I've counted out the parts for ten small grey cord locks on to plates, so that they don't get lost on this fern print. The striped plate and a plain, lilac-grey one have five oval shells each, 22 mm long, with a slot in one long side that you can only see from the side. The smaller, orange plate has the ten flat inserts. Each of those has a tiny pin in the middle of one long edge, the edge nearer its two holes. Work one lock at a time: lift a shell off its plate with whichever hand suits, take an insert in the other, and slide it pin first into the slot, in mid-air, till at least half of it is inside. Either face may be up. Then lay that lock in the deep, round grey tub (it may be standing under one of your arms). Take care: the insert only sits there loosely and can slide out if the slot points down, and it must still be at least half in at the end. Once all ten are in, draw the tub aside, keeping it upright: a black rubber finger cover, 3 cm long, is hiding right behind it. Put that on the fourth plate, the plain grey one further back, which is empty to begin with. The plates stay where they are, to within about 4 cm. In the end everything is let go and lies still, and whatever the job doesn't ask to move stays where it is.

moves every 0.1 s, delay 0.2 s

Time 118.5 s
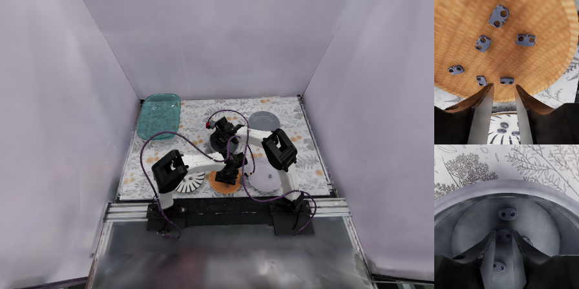C559 R496729388455582535561500579020 L499727332504600502476503403026

hold
hold
hold
R500500500500500500514 L500502500500499501500
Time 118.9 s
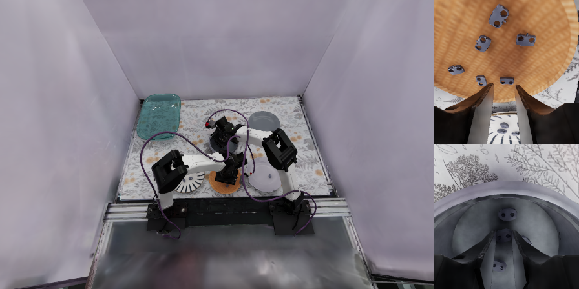C559 R496729388455582535561500579020 L499727332504600502476503403026

R500500500500500500510 L499505500499499502500
R500499500500500500509 L499507500499498503500
R500498500 L497508499498498503500
R503491497499499499500 L497506499499498503500
R507485493497499497500 L497505499499498502500
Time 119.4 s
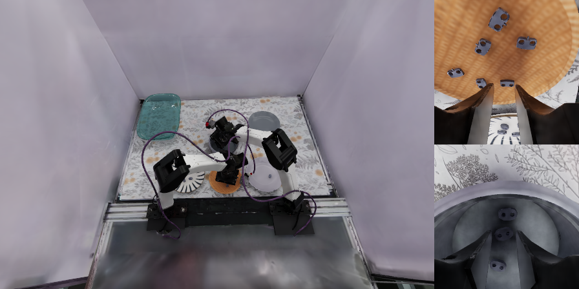C559 R496729388455582535561500579030 L499729332503600501475502403026

R510471492498498497500 L497504499
R511458491500497497500 L497504499
R510458493502497499500 L497503499
R514450496505495501500 L497503499
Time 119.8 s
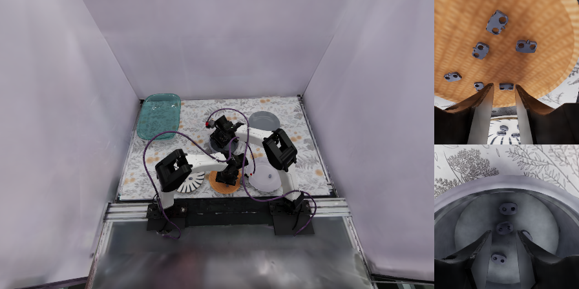C559 R498727387458585532561501579030 L499730332501600500475501403026

R520448499507495502500 L496504498499498502500
R523449499507494502500 L496504498499498502500
R534458497507494502500 L496504498499498502500
R543469493507494501500 L496502498
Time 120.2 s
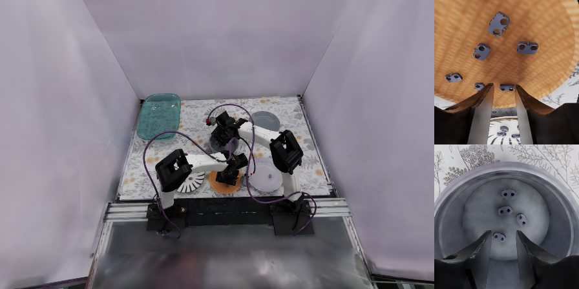C559 R500716385457584532558498581030 L499730332501600500476501403026

R551480488506494500500 L497501499
R539490488504495499500 L497501499
R535497487504494499500 L497501499
R535504485503493499500 L497501498
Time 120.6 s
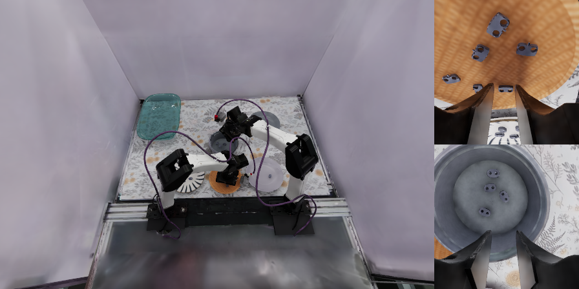C559 R512706385455581536556494583030 L499731332501600500477500403026

R543511480503493499500 L497501498
R536505487504495500500 L497501499
R533502487506494501500 L497501499
R531503485506493502500 L498501499
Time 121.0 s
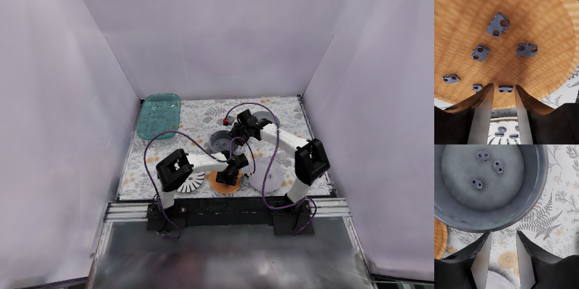C559 R521708380455583535552493585030 L499731332501600500477500403026

R537509479505492501500
R530507484504494501500
R527506483505493501500
R526508479505492501500
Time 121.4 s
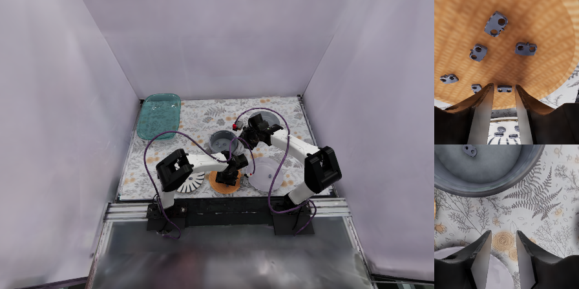C559 R534710375455582535549490586030 L498731332500600500477500403026

R533513471504492500500
R526510477503494500500
R522509476504493501500
R522512471503492501500
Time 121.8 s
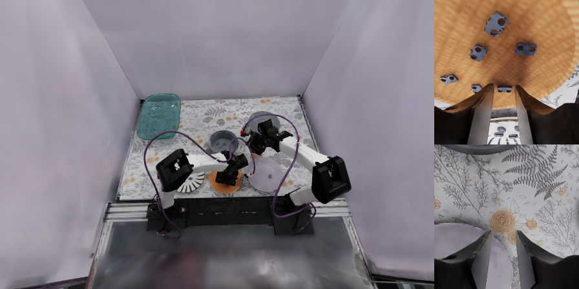C559 R543712369454581536546487588030 L498731332500600500477500403026

R528518463502491500500
R522513470502492500500
R520514468502492500500
R521517463502493501500
